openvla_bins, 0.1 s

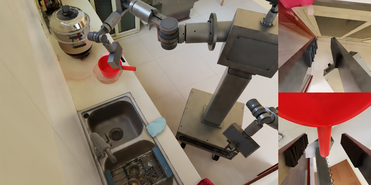R -120 -203 1504, 33 42 84, 16 -91 39, 58. L 487 338 1153, -36 72 60, -54 -68 50, 24. Base. Camera 1228, 0 -59 -80

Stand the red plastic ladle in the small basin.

129 129 131 128 128 128 154 128 128 128 128 128 128 63 128 128 128
